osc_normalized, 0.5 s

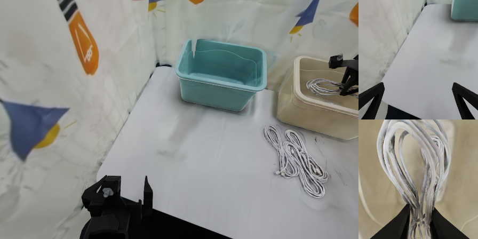R 559 -513 159, 3 -4 -100, 93 -36 4, 25. L 289 162 120, 85 7 -53, 1 -99 -12, 99. Base. Camera 218 24 557, 50 0 -86, 0 -100 0

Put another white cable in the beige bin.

[-0.001, -0.001, -0.398, 0.012, 0.001, -0.008, 1.00, 0.000, 0.000, 0.000, 0.000, 0.000, 0.000, -0.98, 0.000, 0.000, 0.000]
